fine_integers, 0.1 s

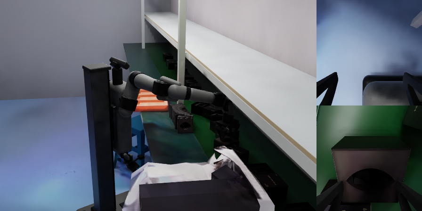R 366 -566 84, 0 0 -100, 100 3 0, 70. L 278 216 -494, 53 0 -85, 0 -100 0, 89. Base. Camera -816 -1686 840, 52 78 -34, 83 -56 0
36591,-56582,8428,21850,22531,-20,7008,27777,21642,-49379,30189,-53,8686,8900,0,0,0

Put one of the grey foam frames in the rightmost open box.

36524,-56639,7737,21853,22495,12,7071,27775,21656,-49387,30199,-41,8694,8894,-24,4,-1
